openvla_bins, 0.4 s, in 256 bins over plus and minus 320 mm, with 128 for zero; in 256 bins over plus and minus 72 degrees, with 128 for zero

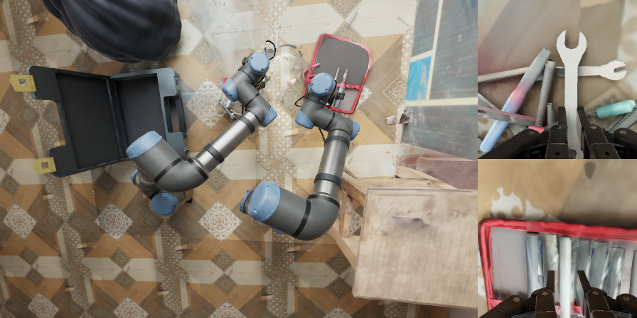R 419 -289 1041, 44 -10 89, -87 -30 40, 22. L 50 -337 1105, -8 1 100, 100 -6 8, 11. Camera 1175, -12 20 -97

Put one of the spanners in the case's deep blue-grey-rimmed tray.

128 128 128 128 128 128 64 128 128 120 128 128 128 1
